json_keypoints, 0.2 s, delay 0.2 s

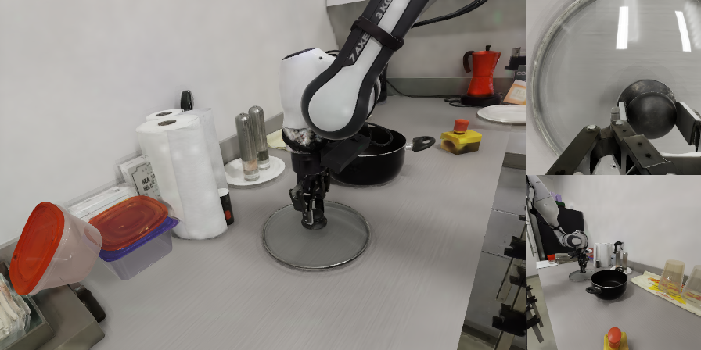R 572 119 53, -5 1 -100, 0 100 1, 45. Camera 273 594 441, 61 -66 -44, -77 -63 -12
{"arm": {"points": [578.4, 117.7, 172.9, 572.6, 86.3, 52.8, 572.3, 151.2, 53.4]}}

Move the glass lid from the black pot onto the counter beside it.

{"arm": {"points": [577.0, 116.3, 173.9, 570.6, 77.9, 53.6, 570.3, 158.1, 54.7]}}
